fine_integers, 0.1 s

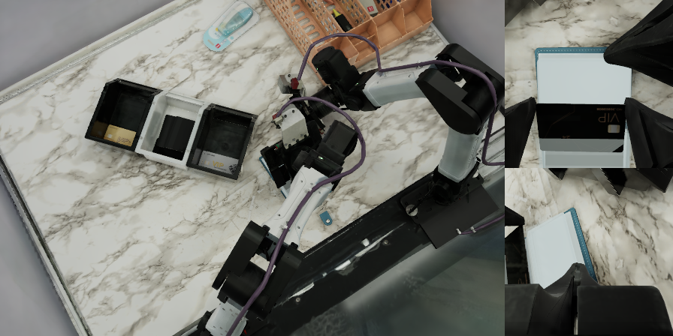R 297 -66 28, 6 93 -37, 84 -25 -49, 0. L 248 -32 50, 64 3 -77, 1 -100 -3, 84. Camera 49 195 1062, 22 -14 -97, -53 -85 0
29674,-6559,2755,-17914,-9215,-7043,0,24812,-3213,4953,-29255,13,-10634,8424

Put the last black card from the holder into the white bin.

29364,-6719,2300,-18118,-9120,-6763,0,27182,-3342,5858,-29024,-122,-11289,7876
